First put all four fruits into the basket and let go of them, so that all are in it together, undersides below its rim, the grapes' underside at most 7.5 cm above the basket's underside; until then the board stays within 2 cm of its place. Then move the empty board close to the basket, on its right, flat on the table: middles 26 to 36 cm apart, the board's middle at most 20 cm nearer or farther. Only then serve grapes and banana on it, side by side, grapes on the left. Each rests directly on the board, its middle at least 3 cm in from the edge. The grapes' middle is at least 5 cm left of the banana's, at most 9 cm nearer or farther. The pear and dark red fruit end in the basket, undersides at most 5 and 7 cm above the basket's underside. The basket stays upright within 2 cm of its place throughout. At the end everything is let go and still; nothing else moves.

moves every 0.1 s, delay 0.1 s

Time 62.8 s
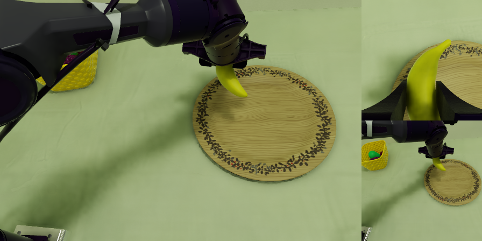C556 R510599348515587548597497475035

R463489511500505502490
R463489511500505502490
R463489512499506502490
R463489512499506501490
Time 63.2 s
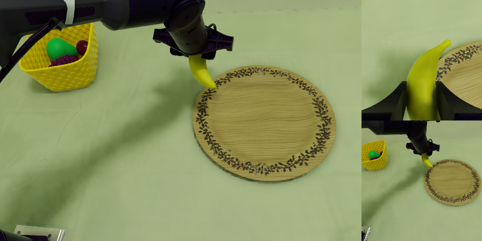C556 R497597353514588546596500471035

R463489511499506501490
R463489511499505501490
R463489511500505502490
R463489511500506502490
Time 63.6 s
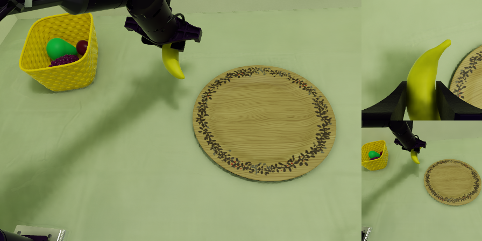C556 R482594359514589543594502465035

R463490511500506502490
R464490511499506501490
R464489511499505501490
R464489510499505502490
